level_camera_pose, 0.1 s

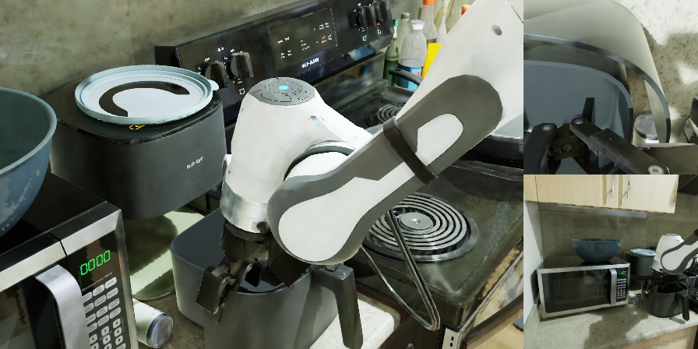R -41 587 697, -18 97 14, -56 1 -83, 87. Camera 648, 0 48 88, 100 0 0
R490647424482597514444501417087

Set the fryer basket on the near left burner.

R489647425479597514444500417047
